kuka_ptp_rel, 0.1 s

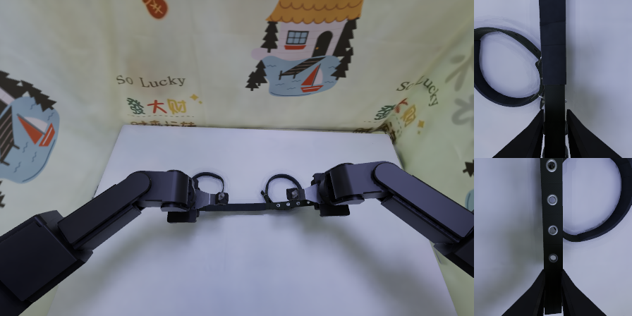R joints -15 37 45 -100 -21 49 74, 401 -192 73, 11 1 -99, 99 4 11, 16. L joints 14 -33 -47 101 22 -42 -80, 385 153 67, 9 0 -100, -100 -2 -9, 24. Torso joints 19. Base. Camera 217 23 631, 50 1 -87, 0 -100 -1

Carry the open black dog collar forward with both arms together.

R: PTP_REL {A1 0.52, A2 0.14, A3 0.00, A4 -0.26, A5 1.89, A6 -0.47, A7 -1.75}
R: GRIP(9.3)
L: PTP_REL {A1 -0.41, A2 0.00, A3 -0.15, A4 0.24, A5 -1.92, A6 0.31, A7 0.72}
L: GRIP(17.8)
